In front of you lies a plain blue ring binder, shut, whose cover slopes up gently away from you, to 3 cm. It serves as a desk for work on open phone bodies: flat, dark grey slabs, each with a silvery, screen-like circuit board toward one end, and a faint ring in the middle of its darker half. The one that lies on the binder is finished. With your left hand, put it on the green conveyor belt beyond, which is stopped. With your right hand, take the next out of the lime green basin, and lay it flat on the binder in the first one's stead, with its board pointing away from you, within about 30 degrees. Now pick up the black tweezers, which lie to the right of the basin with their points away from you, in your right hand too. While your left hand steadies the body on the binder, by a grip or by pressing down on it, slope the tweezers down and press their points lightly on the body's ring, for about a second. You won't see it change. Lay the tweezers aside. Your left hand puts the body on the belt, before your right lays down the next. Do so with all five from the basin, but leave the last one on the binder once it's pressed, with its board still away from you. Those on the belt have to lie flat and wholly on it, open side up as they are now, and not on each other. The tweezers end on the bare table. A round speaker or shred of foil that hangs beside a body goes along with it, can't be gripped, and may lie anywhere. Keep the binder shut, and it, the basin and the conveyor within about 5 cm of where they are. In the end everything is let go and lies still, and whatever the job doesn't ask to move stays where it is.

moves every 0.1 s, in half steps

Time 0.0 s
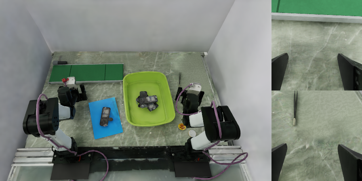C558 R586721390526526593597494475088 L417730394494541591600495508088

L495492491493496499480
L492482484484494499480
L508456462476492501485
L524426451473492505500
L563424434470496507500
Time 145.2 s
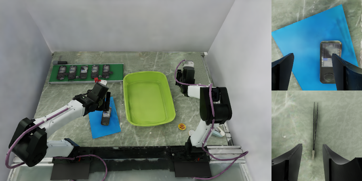C558 R581725418513554583599494489035 L459720362499581559600506493067

R520498535526508511500 L542528463510492497500
R521488527522508509500 L526510484509494495500
R517492520517508507500 L519506493507496496500
R514492513513506504500 L511504494
R510490511512504505500 L505504497
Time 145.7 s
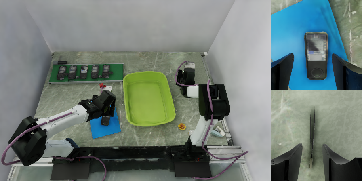C558 R583727420514550585599496486035 L465722358502580561600504491067

R509486509512504505500 L497506499
R509484509512504505500 L496506500503494501500
R509486509511504503500 L496504500503496501500
R509486509511504503500 L496506500
R509486509511504503500 L496504500
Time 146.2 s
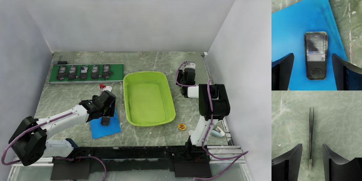C558 R583726421514549586599497485035 L465723358501579561600504492067

R505488506508504503500 L496504500
R503492505505502502500
R499496503
hold
hold
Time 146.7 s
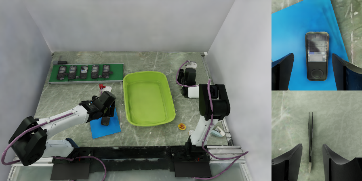C558 R584725422515546588599499484035 L464723358500579562600505493067

hold
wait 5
R496514497500500500500 L508514507504498498500
R493526499503502501500 L516528514505496497500
R493536499 L515538512
R492536502503500501500 L511540508502498499500
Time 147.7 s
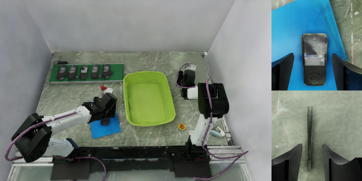C558 R584730420515548587599499483035 L465728358500579562600505494067

R493522504 L505526506502498499500
R493510508504500500500 L504514507502500499500
R492502506 L504506507
R494502505 L502504504
R493502504
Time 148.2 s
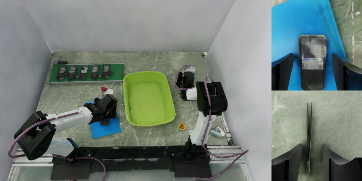C558 R584732421515547587599500483035 L466730359500578562600504494067

R492502502
R492502502
R492502502
R492502502
R496502500
R498502501
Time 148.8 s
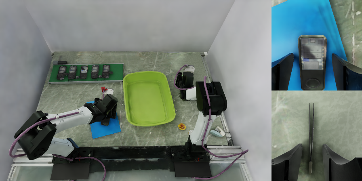C558 R583732421515546588599500483035 L466731359500578562600505494067

hold
hold
R500502500499500498466 L500500500500500500462
R500502500499498498466 L500500500500500500462
R500502500497498499478 L500500500500500500472
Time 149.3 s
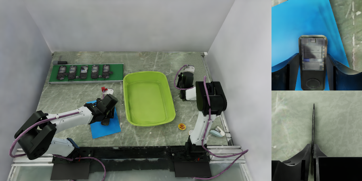C558 R583732421515546588599499483005 L466731359500578562600505494046

L500500500500500500484
L500500500500500500484
L500500500500500500484
R498480496495496498496
R495458496489494497496
R496416493485486488496
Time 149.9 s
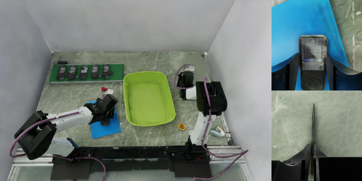C558 R583732420515549586599498484005 L466731359500578562600505494046

R498376492482478482496
R497338481486470469496
R498318470490466458496
R478354426490462446496
R455394391489458440496
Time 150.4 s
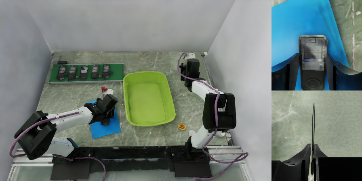C558 R580706416509553584598479502005 L466731359500578562600505494046

R432442364487454439496
R428478348485454440496
R437498343485456440496
R441500346487458439496 L499502498
R445496350492460441496
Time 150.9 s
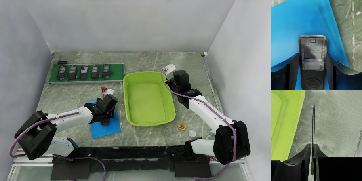C558 R561701388497558581579452537005 L466731359500578562600505494046

R447492354496460444496
R450494359499462446496
R452496363502464447496
R447494367506464450496
R446492370511464452496
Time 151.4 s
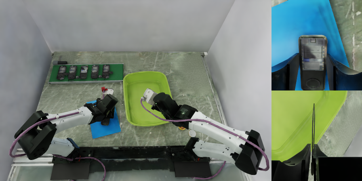C558 R541699359484561577542433562005 L466731359500578562600505494046

R444484374514464457496
R438470379517464464496
R423462382521464471496
R414462382521462476496
R394480386519462481496
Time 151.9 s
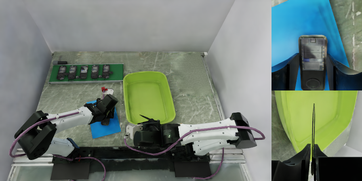C558 R524699333471563572501425566005 L466731359500578562600505494046

R376492395515462485496
R356516435511474494496
R341532467506484503496
R341540510505492509496
R343542536504496512496
